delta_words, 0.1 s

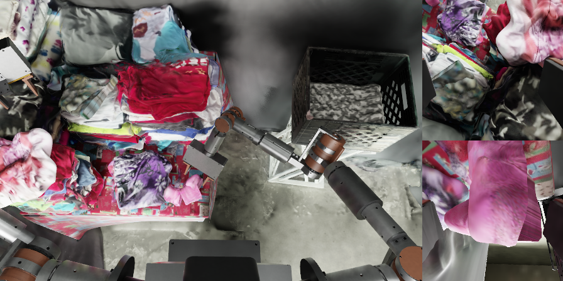R -59 1141 294, -34 86 -38, 85 11 -52, 71. L -514 717 404, 13 97 -22, -87 0 -49, 71. Camera 1268, 0 93 36, 100 0 0

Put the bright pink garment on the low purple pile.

R down 3 tipaway 0 open 1 L right 0 open 1
